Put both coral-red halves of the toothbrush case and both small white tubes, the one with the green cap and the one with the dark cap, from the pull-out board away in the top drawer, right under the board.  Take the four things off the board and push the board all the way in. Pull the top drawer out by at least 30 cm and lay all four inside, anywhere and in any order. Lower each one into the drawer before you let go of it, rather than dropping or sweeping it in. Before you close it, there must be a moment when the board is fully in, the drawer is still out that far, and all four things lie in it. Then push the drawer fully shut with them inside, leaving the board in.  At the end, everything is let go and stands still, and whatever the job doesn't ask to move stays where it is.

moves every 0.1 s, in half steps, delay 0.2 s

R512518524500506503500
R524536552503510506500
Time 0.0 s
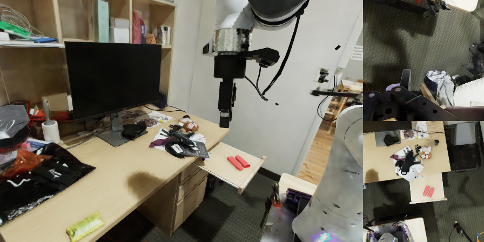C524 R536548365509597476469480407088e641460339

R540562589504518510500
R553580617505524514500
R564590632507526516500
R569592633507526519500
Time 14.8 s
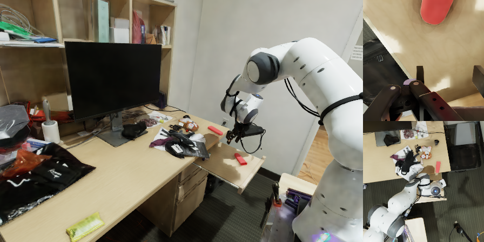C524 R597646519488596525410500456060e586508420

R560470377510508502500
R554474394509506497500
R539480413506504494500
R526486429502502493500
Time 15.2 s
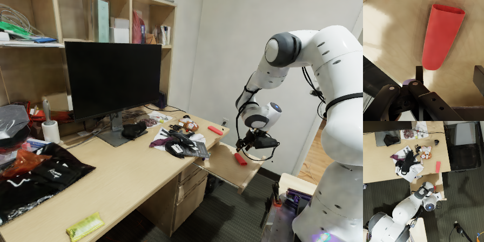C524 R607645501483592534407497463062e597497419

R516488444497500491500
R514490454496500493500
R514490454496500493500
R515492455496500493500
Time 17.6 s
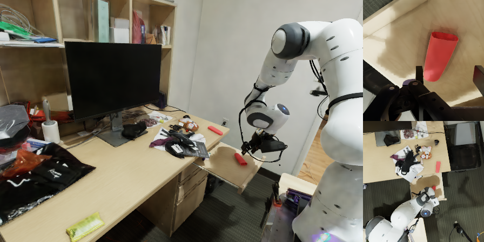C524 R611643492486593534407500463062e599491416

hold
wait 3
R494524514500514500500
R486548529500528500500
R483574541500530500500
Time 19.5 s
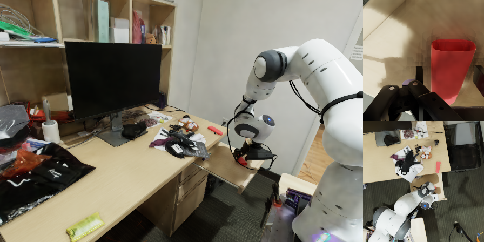C524 R607661500493593536402500480062e592510424

R503502500500500500460
R501502501501500501460
R501500501501500501460
R501500501501500501460
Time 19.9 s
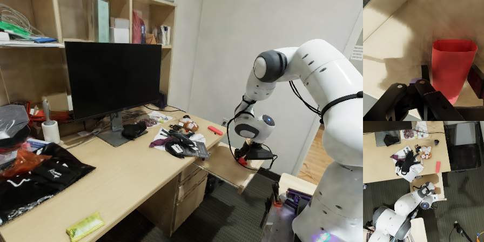C524 R608661500493593536402500480045e592511424

R499500501500498500460
R497500500500498500460
hold
hold
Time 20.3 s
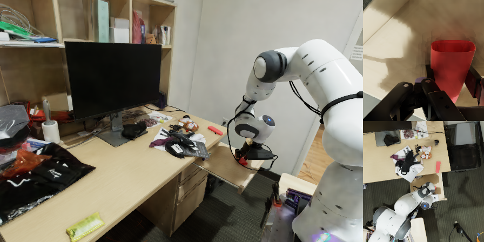C524 R608661501493593536402500481040e592511424

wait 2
R499482496
R499462493
R499436487
R501410480
R504406475
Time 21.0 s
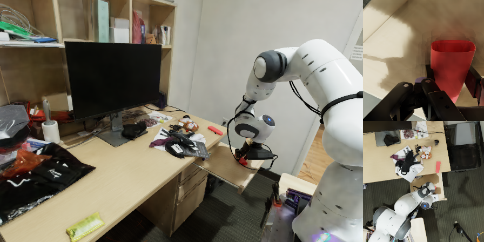C524 R608660501493593537402500481040e592510424

R502410470
R499434470
R497458470
R496476473
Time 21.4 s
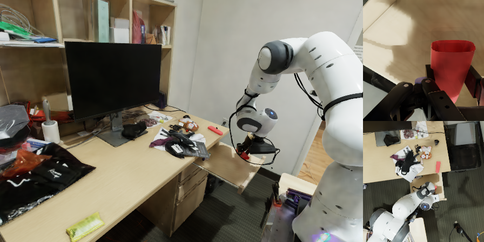C524 R609649501493592538402501480040e593502421

R496486476
R496488479
R496486482
R498486486
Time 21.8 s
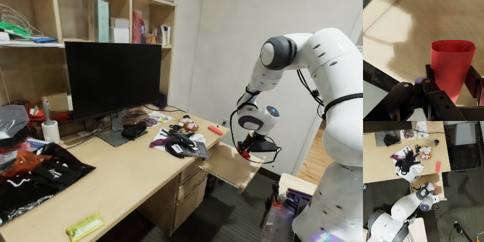C524 R609648500493593537402501480040e594499420

R499486490
R502490496
R503494497
hold
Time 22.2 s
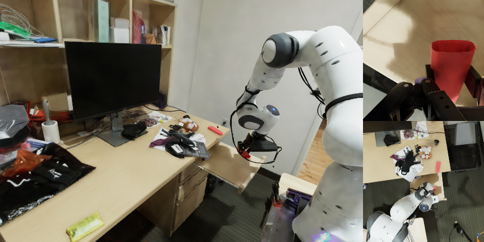C524 R608647498493593536402500480040e594498419

R501504501
R499506501
R499506501
R499506501
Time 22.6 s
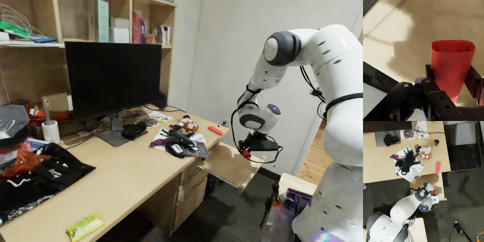C524 R609646497493593536402500481040e595497418

R500506503
R500506503
R500506503
R500506503
R500504503
R500504503
R498504504
R500502506
R500500506
R500500506
hold
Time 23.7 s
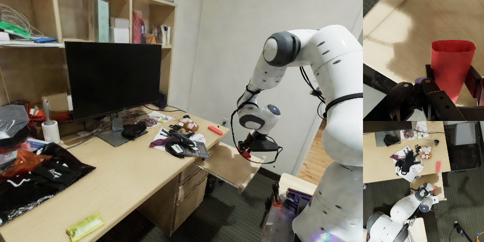C524 R608646497493593536402500481040e594497419

hold
hold
hold
hold
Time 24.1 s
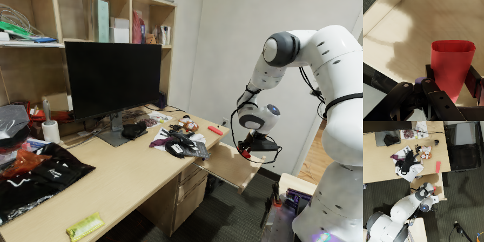C524 R608647498493593536402500481040e594497419

R484482521500498500490
R466466543500494500490
R439440572500492500490
R418420591501492501490
R408406601501492501490
R404398602501492501490
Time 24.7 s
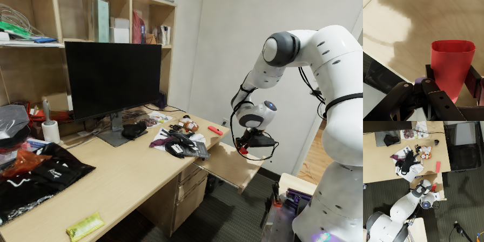C524 R602642507491593535403500474040e592497418

R403400598500492503490
R407404597498492504490
R417408601496490504490
R426414608496490504490
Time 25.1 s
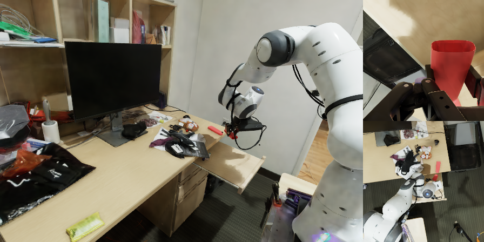C524 R587627524490592537405502468040e586496415

R456428625494488503490
R479442641496488501490
R526490644494488500490
R561530643496490498490
